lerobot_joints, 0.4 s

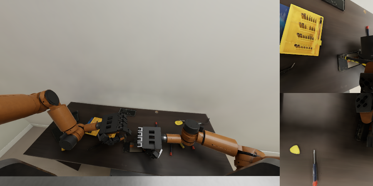R joints 113 -94 49 69 119 -24 56, 351 -13 9, 8 11 -99, -61 -78 -14, 22, tips -97 -86 136, -90 -103 137, -64 -118 137, -37 -90 44, -19 -109 35. L joints -134 -64 -134 -78 -67 -88 28, 387 99 100, -12 -40 -91, 60 -76 25, 0, tips -101 90 130, -93 108 137, -45 75 92, -37 91 42, -19 109 35. Torso joints 524. Base. Camera 93 1 744, 75 0 -66, 0 -100 0
{"right_j1.pos": 113.1, "right_j2.pos": -94.0, "right_j3.pos": 48.6, "right_j4.pos": 69.1, "right_j5.pos": 119.3, "right_j6.pos": -24.2, "right_j7.pos": 56.0, "right_grip.pos": 15, "right_thumb_x.pos": -96.8, "right_thumb_y.pos": -85.6, "right_thumb_z.pos": 135.6, "right_index_x.pos": -89.8, "right_index_y.pos": -102.7, "right_index_z.pos": 137.0, "right_middle_x.pos": -64.5, "right_middle_y.pos": -118.5, "right_middle_z.pos": 137.5, "right_ring_x.pos": -36.9, "right_ring_y.pos": -90.2, "right_ring_z.pos": 43.6, "right_little_x.pos": -18.8, "right_little_y.pos": -109.1, "right_little_z.pos": 34.7, "left_j1.pos": -134.3, "left_j2.pos": -63.6, "left_j3.pos": -133.7, "left_j4.pos": -77.6, "left_j5.pos": -67.0, "left_j6.pos": -88.3, "left_j7.pos": 27.6, "left_grip.pos": 0, "left_thumb_x.pos": -101.0, "left_thumb_y.pos": 90.2, "left_thumb_z.pos": 130.0, "left_index_x.pos": -93.4, "left_index_y.pos": 107.5, "left_index_z.pos": 136.7, "left_middle_x.pos": -44.6, "left_middle_y.pos": 75.1, "left_middle_z.pos": 92.2, "left_ring_x.pos": -36.9, "left_ring_y.pos": 90.6, "left_ring_z.pos": 42.3, "left_little_x.pos": -18.7, "left_little_y.pos": 109.3, "left_little_z.pos": 34.9, "t1.pos": 523.7, "forward.pos": 0.0, "left.pos": 0.0, "turn_left.pos": 0.0}

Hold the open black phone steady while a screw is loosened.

{"right_j1.pos": 113.1, "right_j2.pos": -94.0, "right_j3.pos": 48.6, "right_j4.pos": 69.1, "right_j5.pos": 119.3, "right_j6.pos": -24.2, "right_j7.pos": 56.0, "right_grip.pos": 15, "right_thumb_x.pos": -97.0, "right_thumb_y.pos": -85.4, "right_thumb_z.pos": 136.0, "right_index_x.pos": -89.5, "right_index_y.pos": -102.4, "right_index_z.pos": 137.1, "right_middle_x.pos": -64.4, "right_middle_y.pos": -118.4, "right_middle_z.pos": 137.5, "right_ring_x.pos": -37.0, "right_ring_y.pos": -90.3, "right_ring_z.pos": 43.3, "right_little_x.pos": -18.8, "right_little_y.pos": -109.1, "right_little_z.pos": 35.0, "left_j1.pos": -130.4, "left_j2.pos": -63.1, "left_j3.pos": -134.8, "left_j4.pos": -87.8, "left_j5.pos": -74.3, "left_j6.pos": -90.1, "left_j7.pos": 42.6, "left_grip.pos": 0, "left_thumb_x.pos": -101.0, "left_thumb_y.pos": 90.0, "left_thumb_z.pos": 130.3, "left_index_x.pos": -94.0, "left_index_y.pos": 108.3, "left_index_z.pos": 136.9, "left_middle_x.pos": -44.8, "left_middle_y.pos": 75.5, "left_middle_z.pos": 92.7, "left_ring_x.pos": -36.8, "left_ring_y.pos": 90.6, "left_ring_z.pos": 43.0, "left_little_x.pos": -19.0, "left_little_y.pos": 109.7, "left_little_z.pos": 34.6, "t1.pos": 523.7, "forward.pos": 0.2, "left.pos": -0.1, "turn_left.pos": 0.0}
